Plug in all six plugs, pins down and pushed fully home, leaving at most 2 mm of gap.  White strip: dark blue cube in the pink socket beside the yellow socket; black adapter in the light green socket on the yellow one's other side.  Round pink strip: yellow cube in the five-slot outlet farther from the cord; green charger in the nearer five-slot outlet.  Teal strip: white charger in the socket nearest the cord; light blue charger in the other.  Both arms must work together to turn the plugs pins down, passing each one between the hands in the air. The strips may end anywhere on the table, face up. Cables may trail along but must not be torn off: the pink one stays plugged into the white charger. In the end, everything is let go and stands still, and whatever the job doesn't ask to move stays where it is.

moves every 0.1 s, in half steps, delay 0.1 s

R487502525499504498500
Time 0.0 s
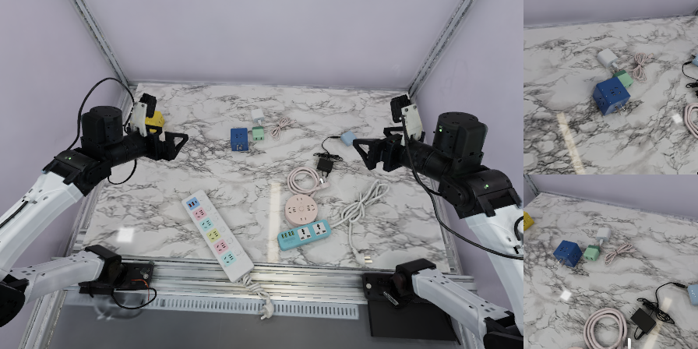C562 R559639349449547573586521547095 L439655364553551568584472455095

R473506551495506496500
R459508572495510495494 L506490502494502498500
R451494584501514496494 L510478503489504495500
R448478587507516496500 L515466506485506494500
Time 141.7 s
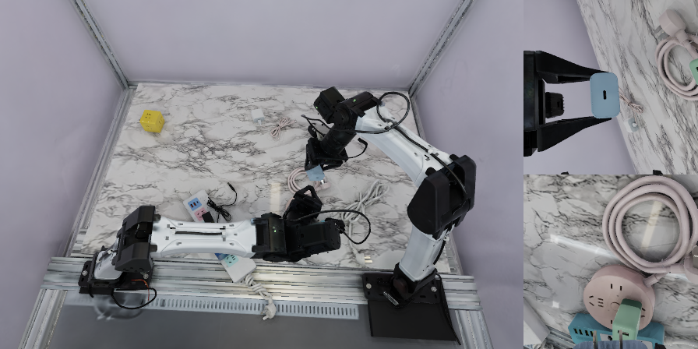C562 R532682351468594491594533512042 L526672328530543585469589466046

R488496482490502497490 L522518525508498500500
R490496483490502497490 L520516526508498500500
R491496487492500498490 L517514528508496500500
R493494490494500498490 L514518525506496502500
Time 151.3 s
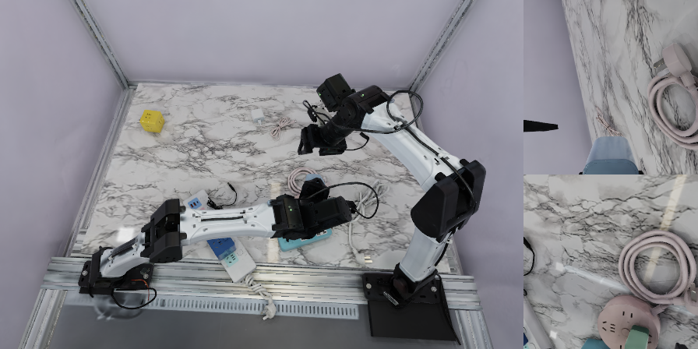C562 R529674361462592511592536518065 L535681339530553579484585450026

R479504590543492502506 L504502464453498474490
R482506578535494500500 L502502469460498478490
R477510583538494498500 L502500465457496477490
R473510588542492499500 L498502462453494476490
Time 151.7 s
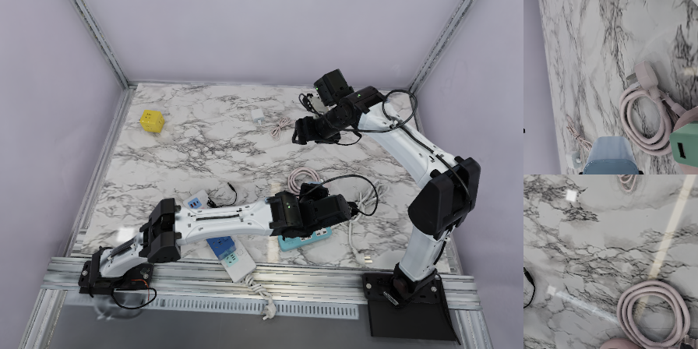C562 R526674371460589524591533526071 L535682335535563570491576436026

R479504573537494500500 L499502468460494480490
R477504581540494499500 L496500463456492479490
R474504586544494500500 L494498461452490478490
R469508595549494497500 L490502454446488479490
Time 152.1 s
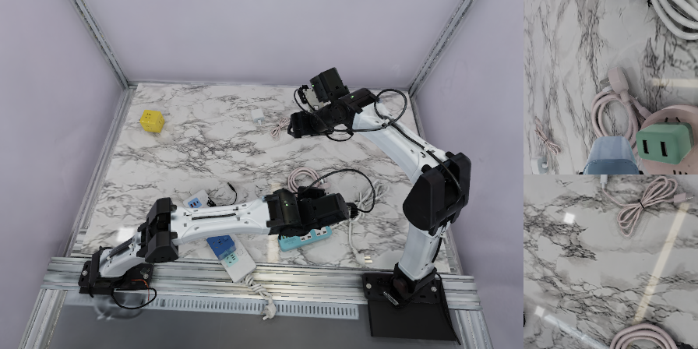C562 R523675380459584535590530532071 L535683331537570561498566425026

R466510600551494498500 L487502449441484479490
R465506596553496496500 L484506446438482483490
R465500594555496497500 L483512443436480484490
R467494586555498497500 L481516443435480486490
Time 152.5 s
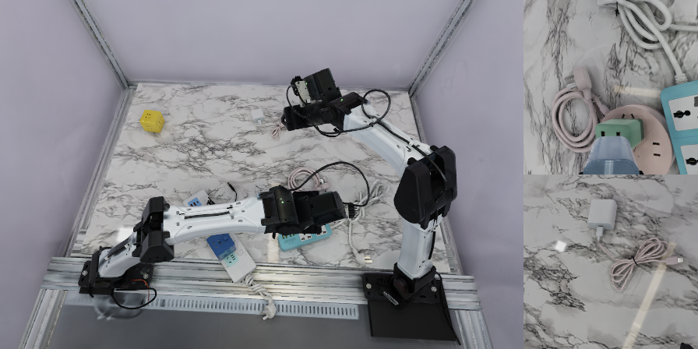C562 R519677393459576550589522539071 L533684324540579546507548412026

R470488583552498498500 L481516443435478488490
R476486570546500498500 L477524442436478492490
R482484557540500499500 L474538445440478498490
R487486540532502499500 L476546454449482502490
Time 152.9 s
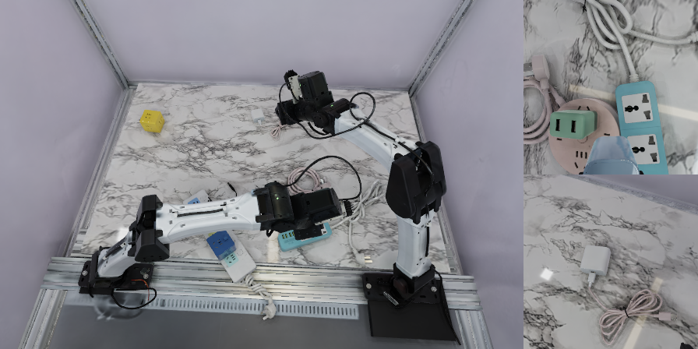C562 R515678405459564565589512544071 L531684315542587527520520404026

R490486526525500499500 L480550467462486504490
R494492515519500499500 L485546479473490501490
R495500511513500499500 L489542487481494501490
R498504508511500499500 L498532493484496498490
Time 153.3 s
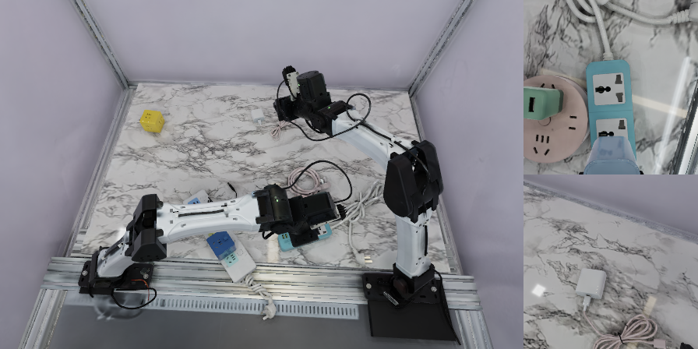C562 R513675409459557571589508544071 L528690311538591517526507404026

R498504508509500498500 L507522496488496492490
R498504506509500498500 L507524498490498493490
R498506506507500498500 L503528497489498495490
R498506506507500498500 L503524497489498495490
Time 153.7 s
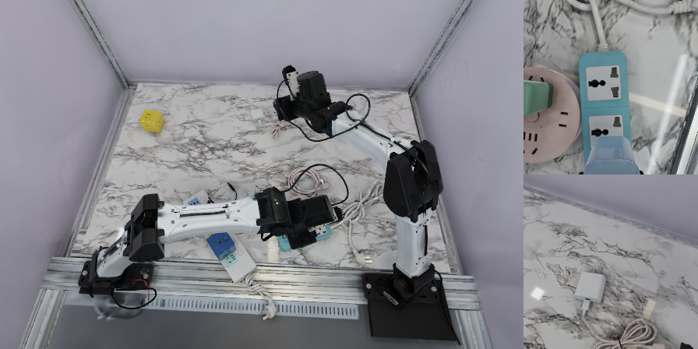C562 R513675410459556572589508544071 L527693310538591515527505404026

R499508504507500498500 L505516497489498495490
R497506503507500498500 L504510499491498495490
R498504501 L504506499491498495490
R498496501 L504506499491498495490
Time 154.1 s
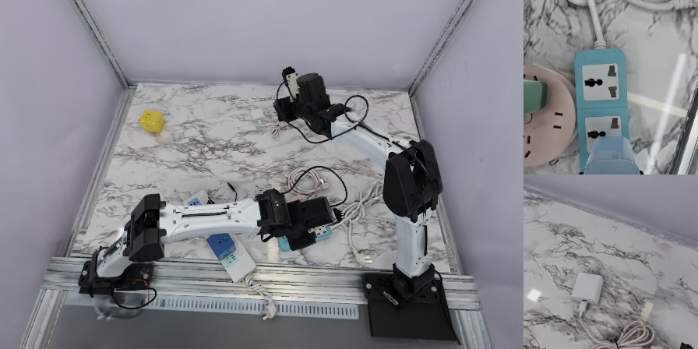C562 R513676410460555573589506544071 L527695310538591515527504404026

R499494502 L504506499491498495490
L504506499491498495490
L502506501493500496490
L498506499
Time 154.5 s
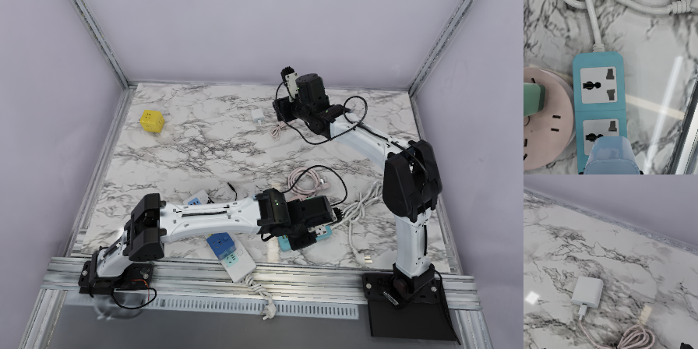C562 R513676410460553574589505545071 L528695310539591513528502404026

hold
hold
L502496499
hold
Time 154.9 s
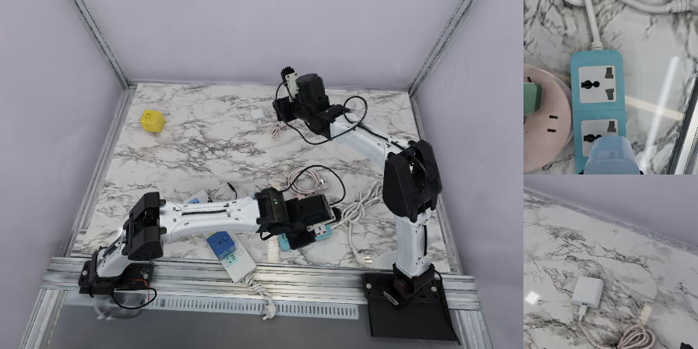C562 R513676410460553574589505545071 L528696310540591511528500404026

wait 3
L503508497
L507512496501498502490
L510514494
L512518495
L516522496501498502490
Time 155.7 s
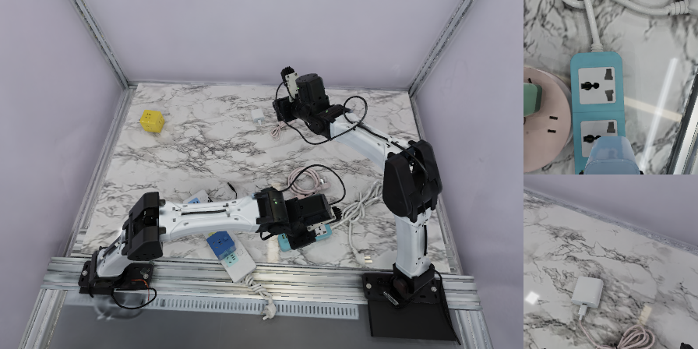C562 R513676410460553574589505545071 L528696310540591511528499404026

L517526499
L517530499501496502490
L515536498
L515540498
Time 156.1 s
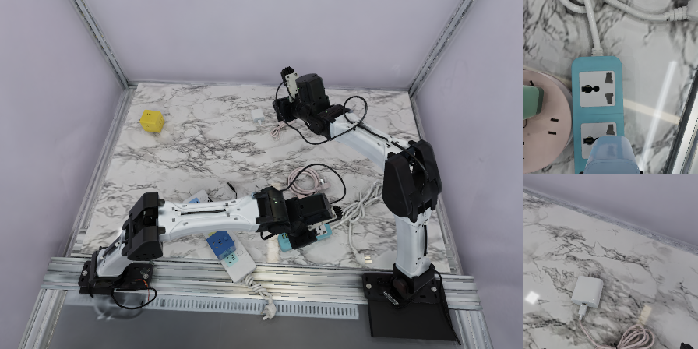C562 R513676410460554574589505545071 L529695310541590511529498404026

L513540499
L513538499
L513534499
L513534499
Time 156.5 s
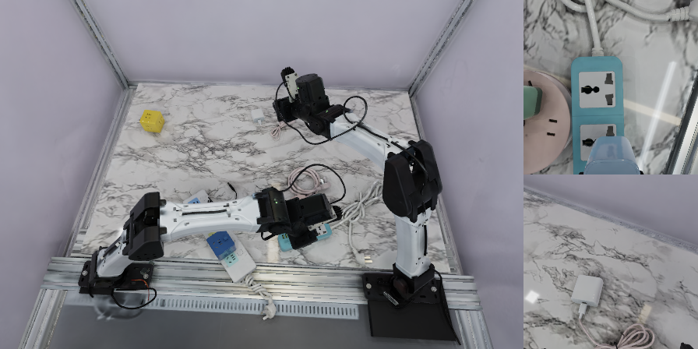C562 R513676410460554574589505545071 L529695310541591511530498405026

L513534499
L508530500
L504520499
L503502497
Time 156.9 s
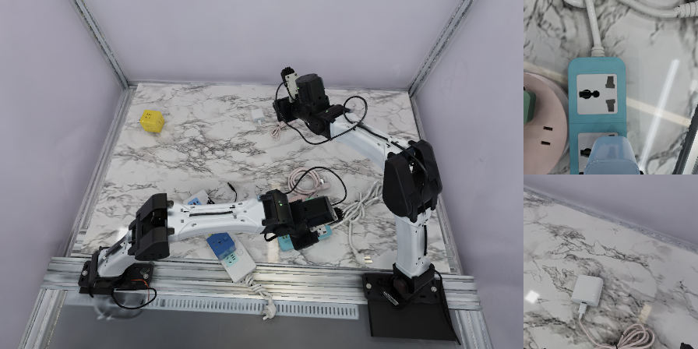C562 R513676410460554574589505545071 L530700310539591512531499405026

L502492499
L502494501
hold
hold
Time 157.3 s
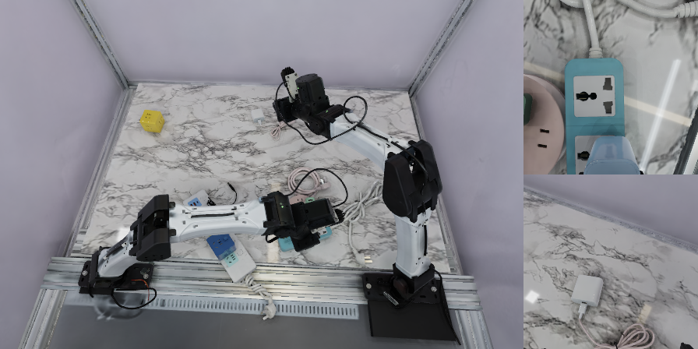C562 R513676410460554574589505545071 L530700310539591512531500405026

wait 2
L496500505
L495502509500498500490
L496502507
L496502505
L496502505
L496502505
L496502505
L495502503
L495504503
L495504503
L495504503
L495502503
L495500503
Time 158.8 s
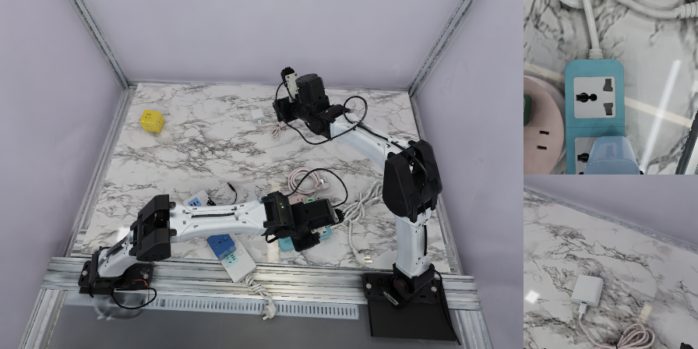C562 R513676410460554574589505545071 L531700310539591513531500405026

hold
hold
L500492500
L500492500
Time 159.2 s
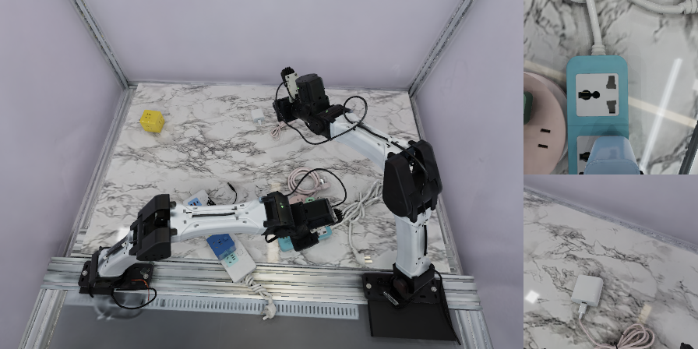C562 R513676410460554574589505545071 L530701310538591513531500405026

L500494500
L500492500
L500494500
L500494500
L500494500
L500494500
L500494500
L500494500
L500494500
L500496500
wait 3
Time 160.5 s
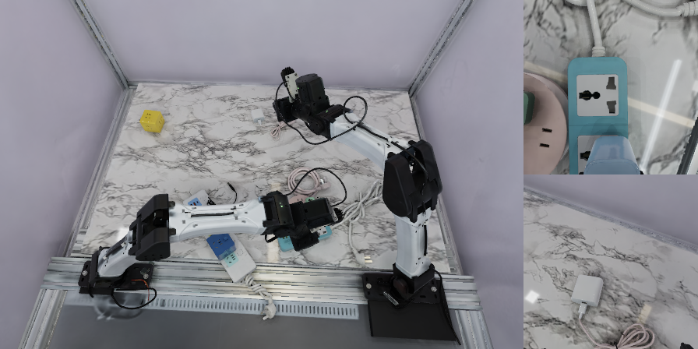C562 R513676410460554574589505545071 L530700310539591513531500405026

L500508500
L498514499501500502490
L499516498
L500514500
L501516498499500502490
L501518498
